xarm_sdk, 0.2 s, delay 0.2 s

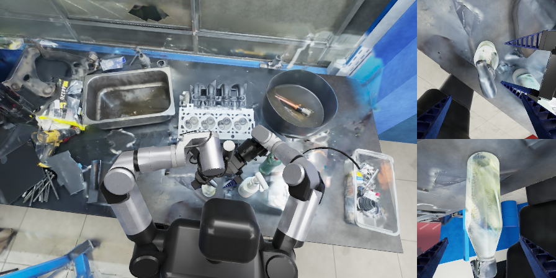R 298 0 163, -54 61 -57, -75 -66 0, 103. L 264 36 286, -1 1 -100, 70 -72 -1, 103. Camera 62 36 1165, 39 3 -92, 10 -99 1
right.set_servo_cartesian([298.0, -0.5, 163.0, 179.9, 54.9, -48.4])
right.set_gripper_position(845)
left.set_servo_cartesian([263.8, 35.8, 286.0, -179.2, 0.2, 44.2])
left.set_gripper_position(844)

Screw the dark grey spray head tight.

right.set_servo_cartesian([297.9, -0.5, 163.0, 179.8, 54.9, -48.6])
right.set_gripper_position(846)
left.set_servo_cartesian([263.7, 34.7, 291.4, -179.4, 0.2, 43.9])
left.set_gripper_position(846)
